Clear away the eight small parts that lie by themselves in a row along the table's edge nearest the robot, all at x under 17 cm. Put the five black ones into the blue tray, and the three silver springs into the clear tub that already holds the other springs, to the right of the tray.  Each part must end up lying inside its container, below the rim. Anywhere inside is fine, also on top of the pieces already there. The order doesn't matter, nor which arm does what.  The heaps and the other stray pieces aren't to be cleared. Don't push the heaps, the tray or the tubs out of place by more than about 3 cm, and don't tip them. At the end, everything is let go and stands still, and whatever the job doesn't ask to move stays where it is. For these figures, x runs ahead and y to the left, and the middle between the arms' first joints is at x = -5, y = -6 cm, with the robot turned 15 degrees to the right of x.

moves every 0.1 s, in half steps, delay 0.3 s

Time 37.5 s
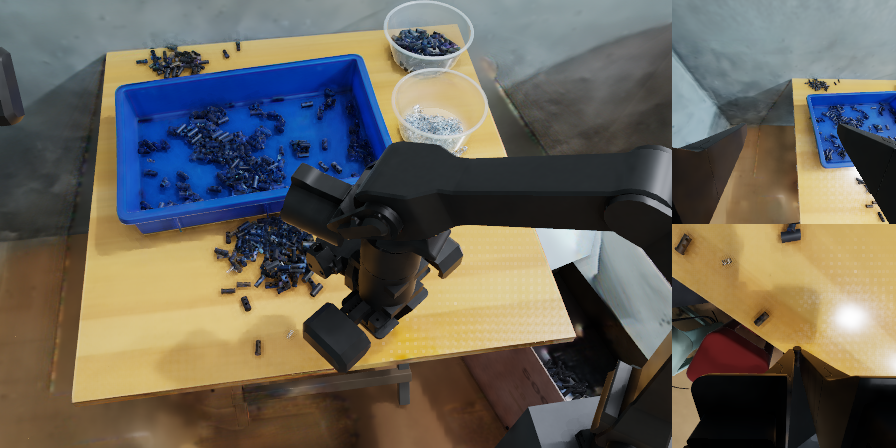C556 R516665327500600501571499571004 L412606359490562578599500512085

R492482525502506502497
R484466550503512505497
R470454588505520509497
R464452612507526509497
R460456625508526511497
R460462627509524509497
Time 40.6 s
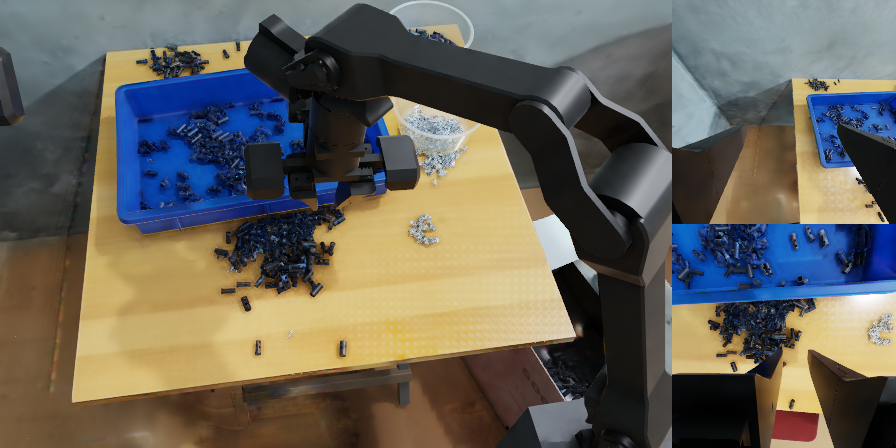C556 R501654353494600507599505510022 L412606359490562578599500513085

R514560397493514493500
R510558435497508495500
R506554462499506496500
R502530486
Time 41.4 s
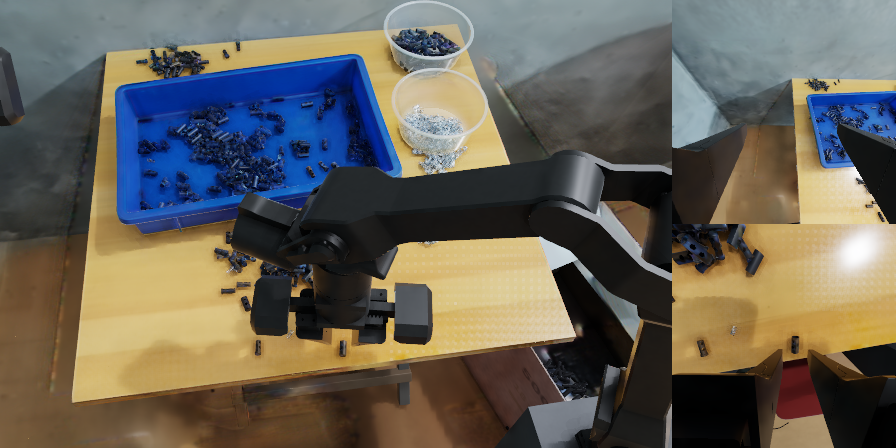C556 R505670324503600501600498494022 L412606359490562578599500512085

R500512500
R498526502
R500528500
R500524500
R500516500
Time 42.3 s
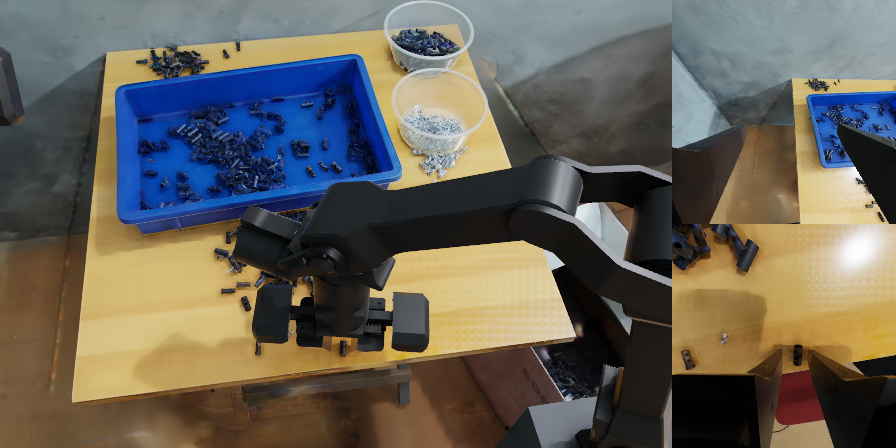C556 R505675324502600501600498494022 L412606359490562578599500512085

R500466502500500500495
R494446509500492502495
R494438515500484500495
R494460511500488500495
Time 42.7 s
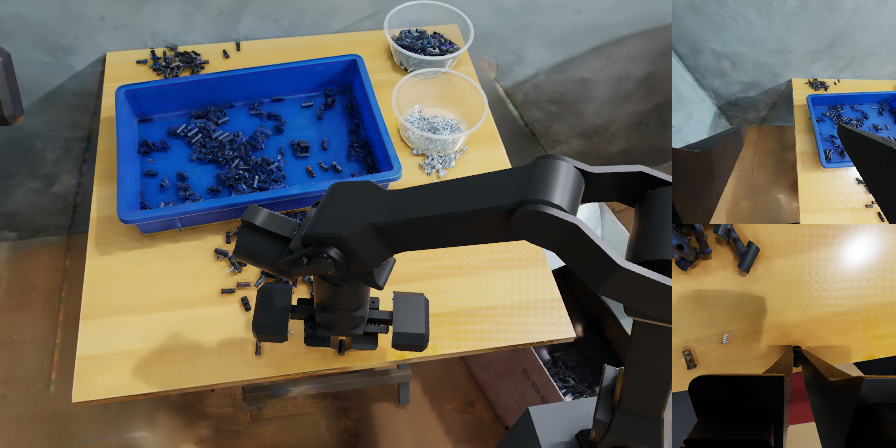C556 R504673325502600501600498494005 L412606359490562578599500512085

R499486504
hold
hold
R494482523502498502495
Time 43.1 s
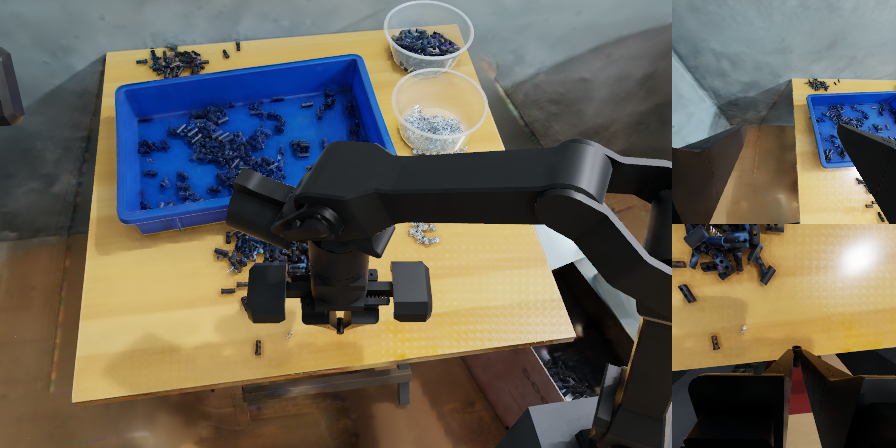C556 R504665327502600501600498501005 L412606359490562578599500512085

R489464545503496507495
R478452586506492511495
R475454609510488512495
R470460627514482514495
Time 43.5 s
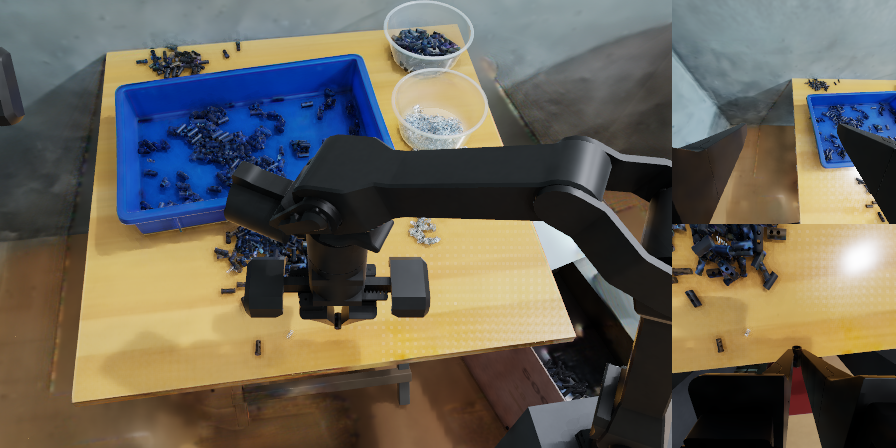C556 R503661331500600502600500502005 L412606359490562578599500512085

R469468629514480512495
R469480631517478511495
R469488633519476509495
R468512628519472505495
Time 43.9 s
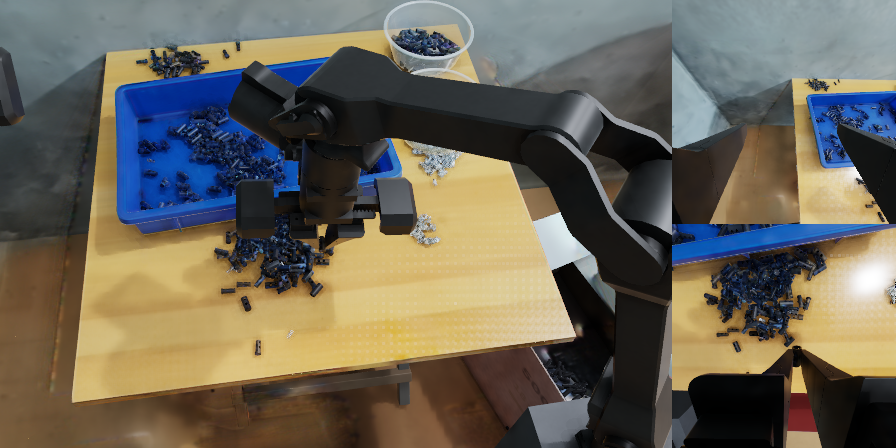C556 R497654355491599509599508513005 L412606359490562578599500512085

R469526629521472505495
R476556601517478505495
R482574574514484502495
R490572539506492501495
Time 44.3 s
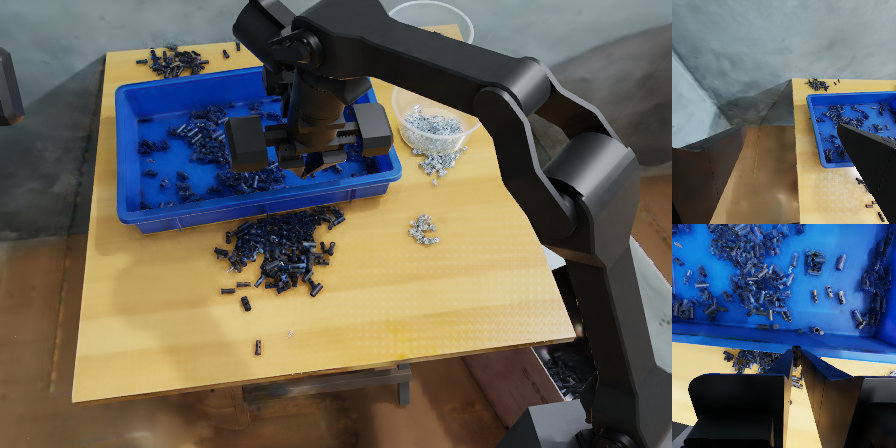C556 R491656380483597519594510532005 L412606359490562578599500512085

R496560515
R497532504
R500510500
hold
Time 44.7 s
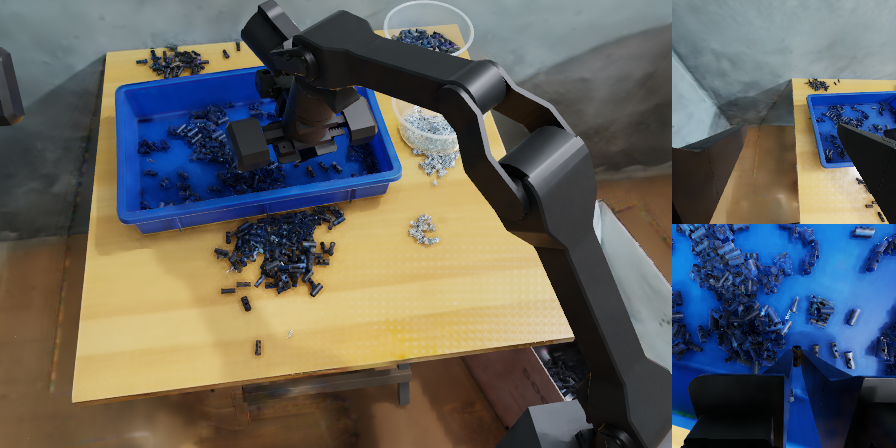C556 R489668390481595524592509539005 L412606359490562578599500512085

hold
hold
hold
R500496500500500500515
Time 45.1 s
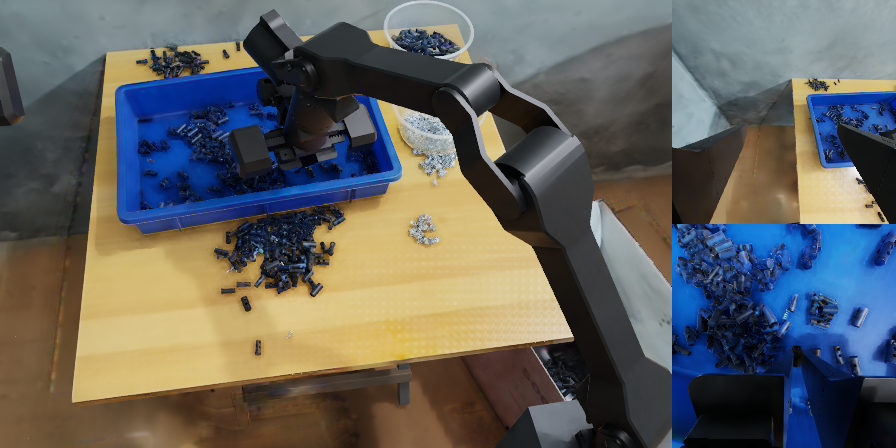C556 R489671391481595524592509539005 L412606359490562578599500512085

R500492500500500500515
R499464494500502500514
R500438488498506500500
R500426449489522502500
R500428413479538503500
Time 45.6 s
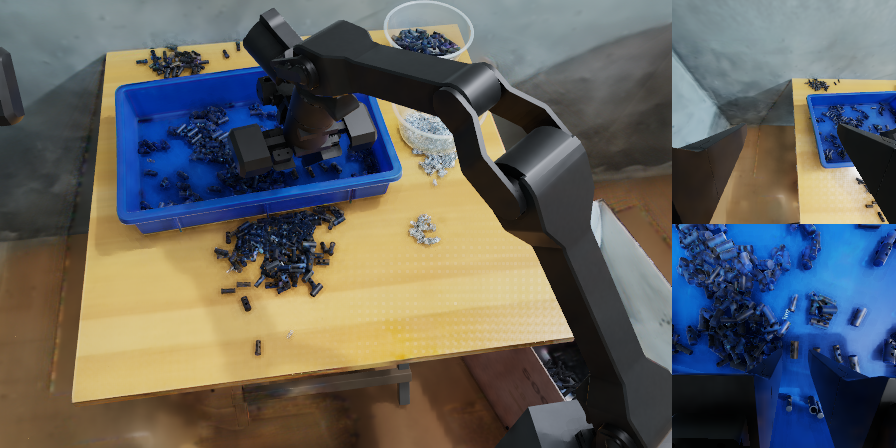C556 R489670390481595523592509539021 L412606359490562578599500512085

R498454382476548500500
R502476375474552496500
R502502371477552494500
R502514371479552493500
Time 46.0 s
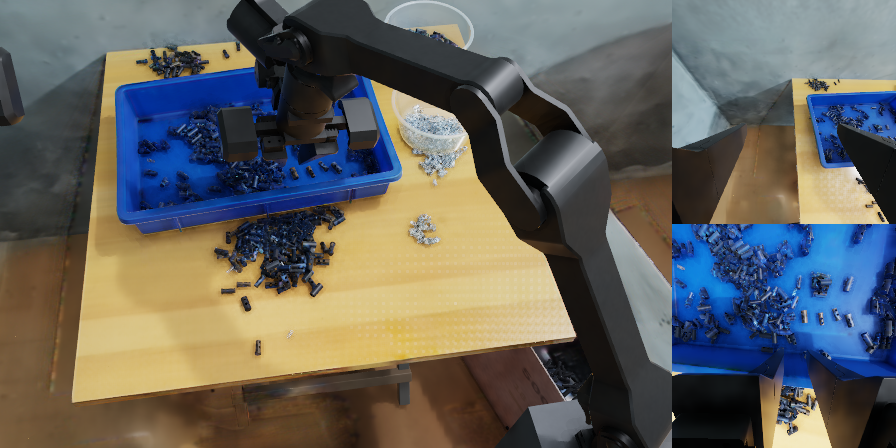C556 R489656378484597518597512521020 L412606359490562578599500512085

R500528372481548491500
R500538374484546487500
R503548393488538488500
R502556409492534489500
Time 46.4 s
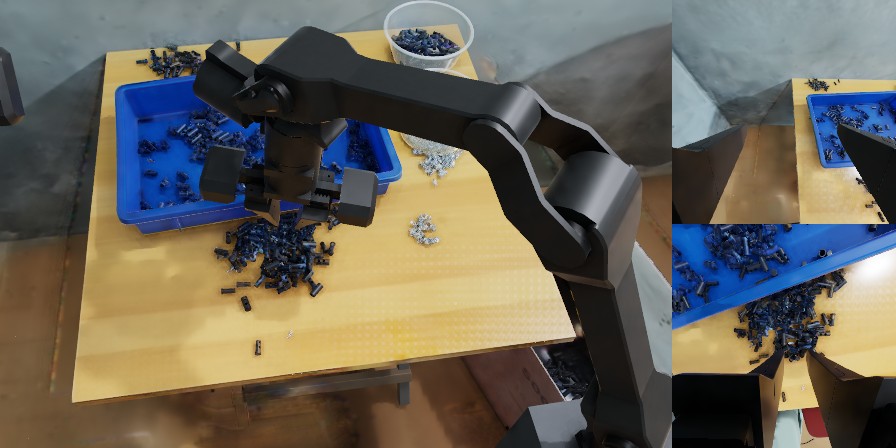C556 R488656349494600506598507479020 L412606359490562578599500512085

R501554441495522493500
R499548467499510496500
R500528490
R501510496
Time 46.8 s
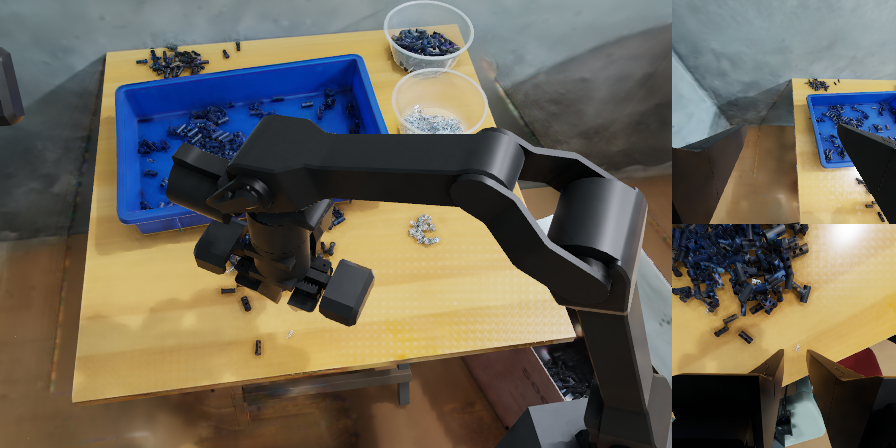C556 R489666330503600500590498457020 L412606359490562578599500512085

hold
hold
hold
R502514502
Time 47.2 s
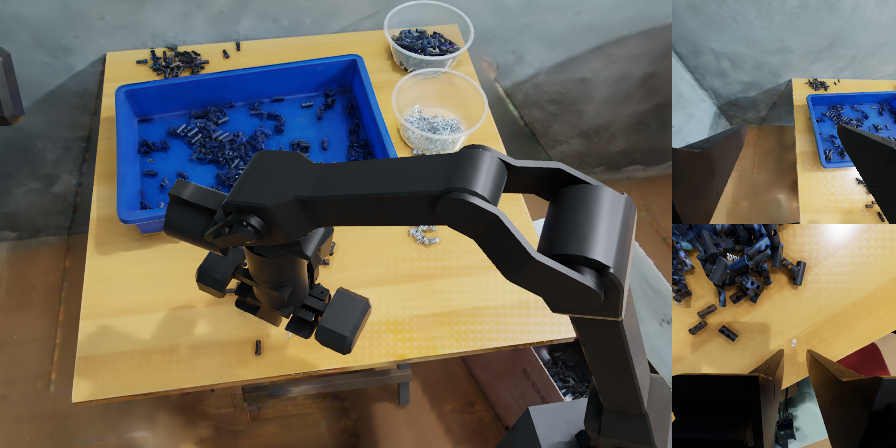C556 R489670329503600500590497457020 L412606359490562578599500512085

R499526504
R500528502500502500500
R500524502
R502518502
R500514500
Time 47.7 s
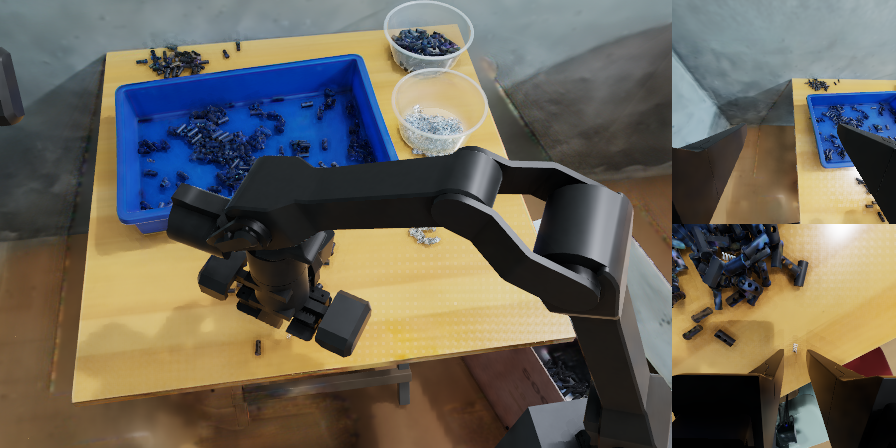C556 R489674329503600500590497456020 L412606359490562578599500512085

R500508500
hold
hold
hold
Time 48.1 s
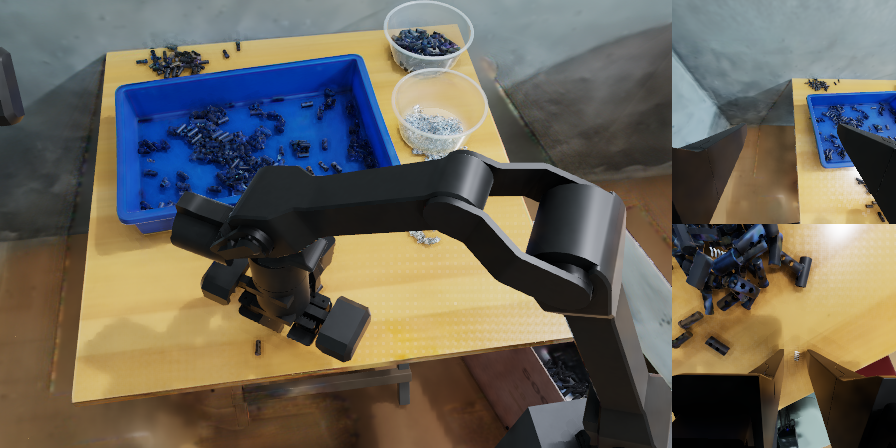C556 R489676330503600500590497456020 L412606359490562578599500512085

R500502500498500500480
R500500500498500500480
R502502498498500498493
hold
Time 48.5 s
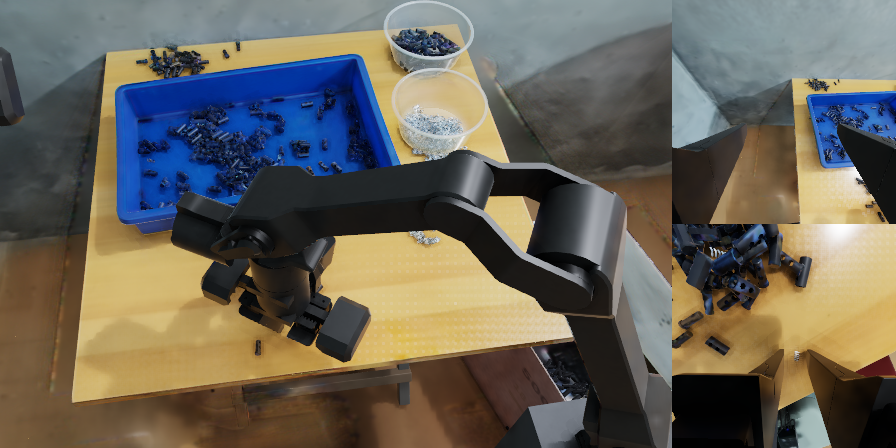C556 R488676330502600501590499456007 L412606359490562578599500512085

R500484500
R502468502
R505446509502490500499
R508436513502478500499
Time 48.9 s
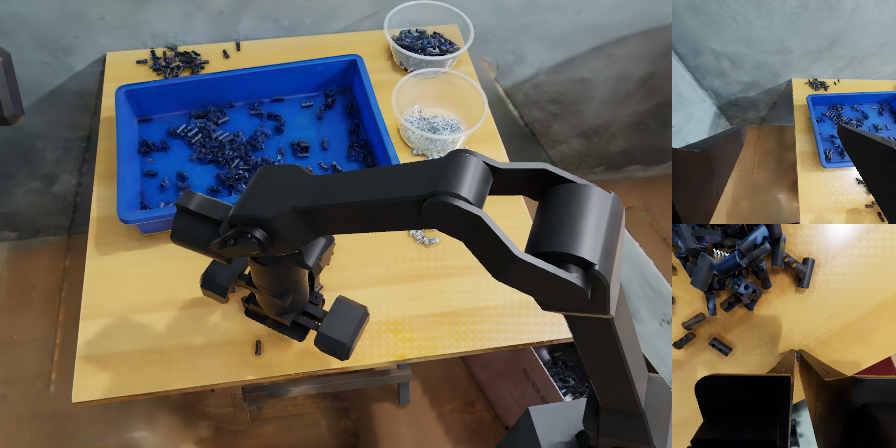C556 R488675330503600500589497455002 L412606359490562578599500512085

R505458509500484502499
R501486504
hold
hold
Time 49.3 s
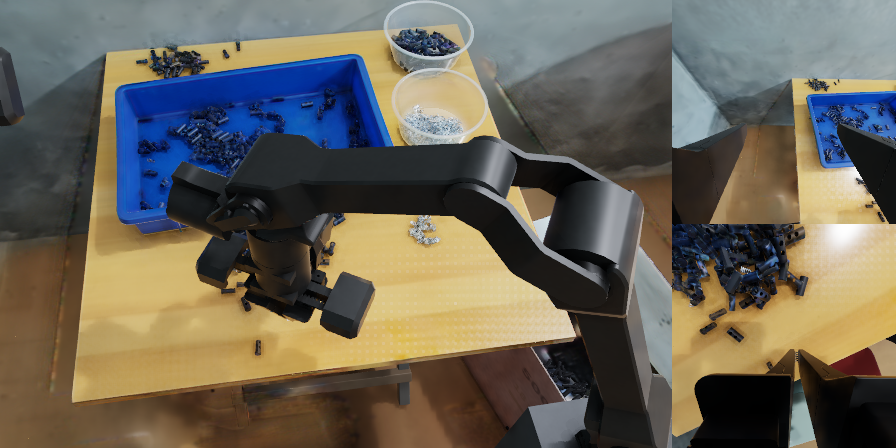C556 R490666331503600500593497463002 L412606359490562578599500512085

hold
R515488523502498500498
R527476545502496502499
R548470579503494507498
R559468600507494507498
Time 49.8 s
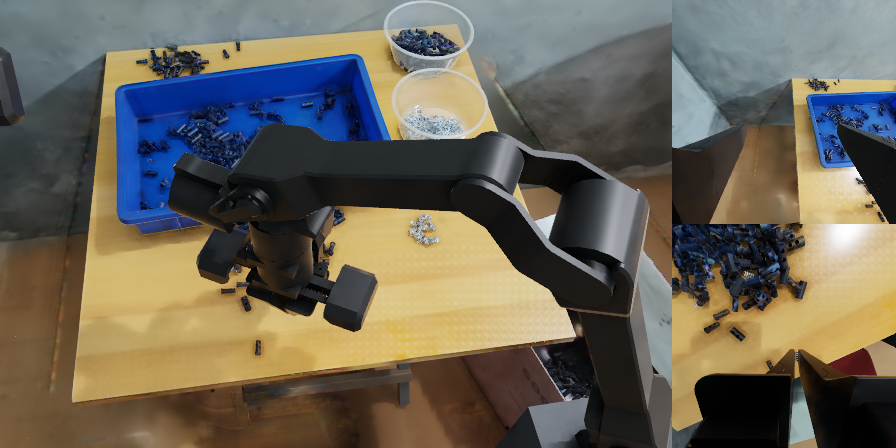C556 R490665333503600500593498464002 L412606359490562578599500512085

R565470612509494507499
R567472612509492506499
R567476612509490506499
R569480614512490504498
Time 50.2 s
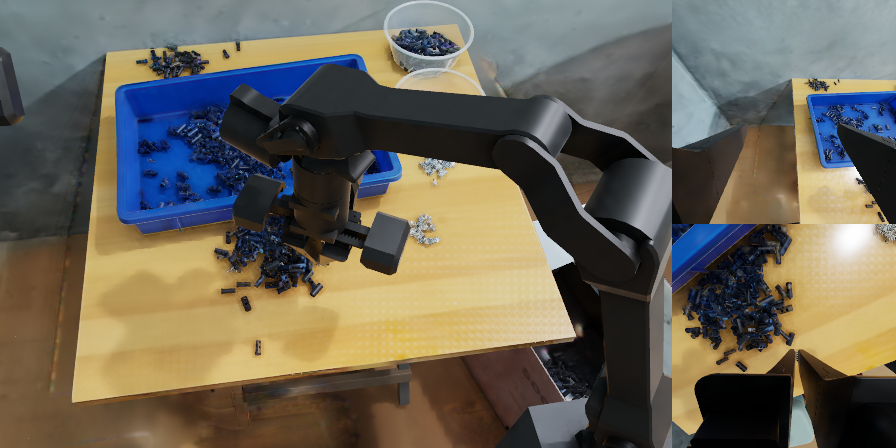C556 R501659351498600503594503467002 L412606359490562578599500512085

R569486614512490502499
R569488614512488500499
R569494614512486500499
R569496614514484498499
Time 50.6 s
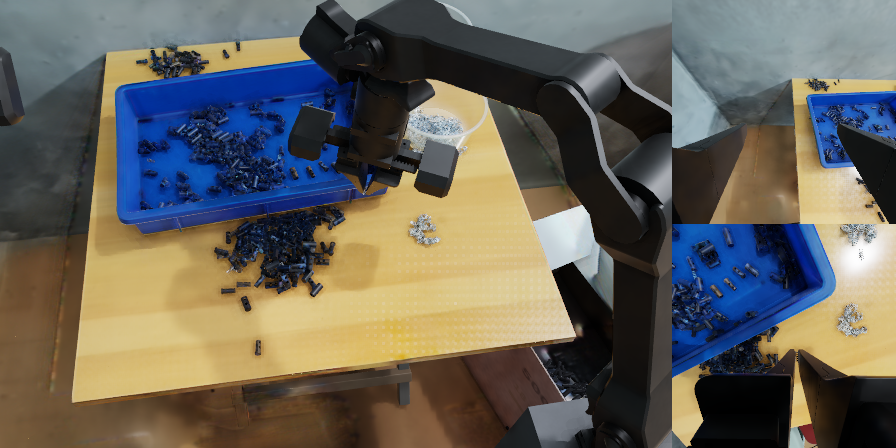C556 R514655371495599509596508473002 L412606359490562578599500512085

R569510614513482496499
R567518614513480496499
R558536596511484496499
R548552580511486496499
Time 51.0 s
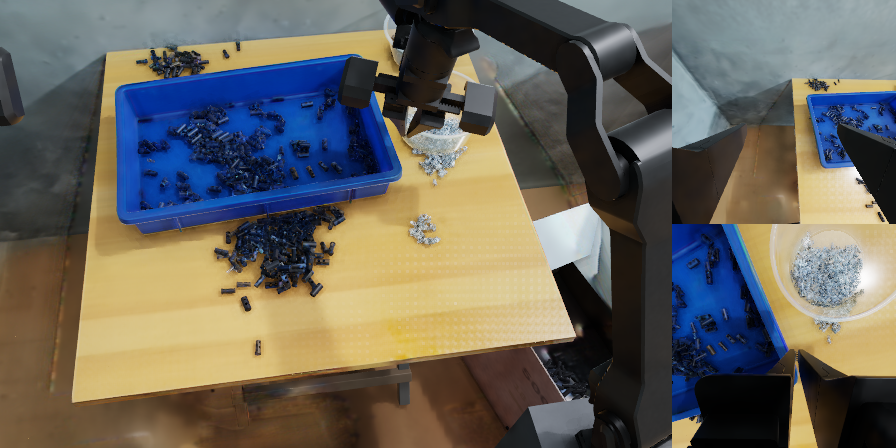C556 R529655397494598518599509485002 L412606359490562578599500512085

R527554549507490497499
R514550525504496499498
R503528505
R502510500
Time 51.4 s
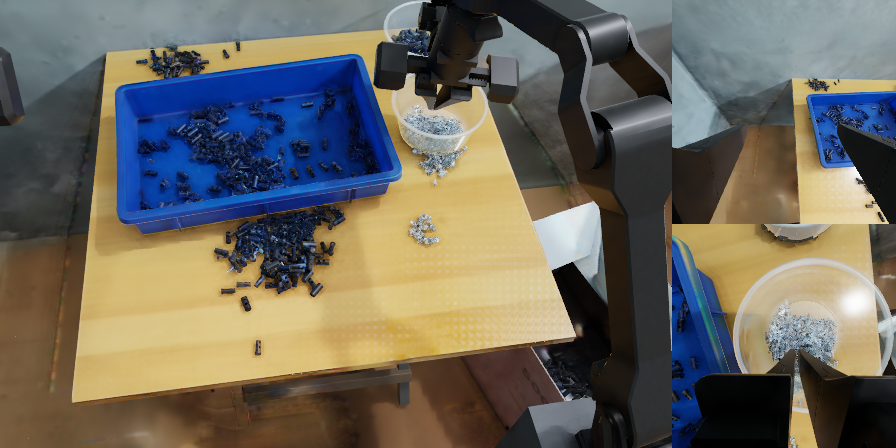C556 R540664413494597524600507497002 L412606359490562578599500512085

hold
hold
hold
R500496502500500500521
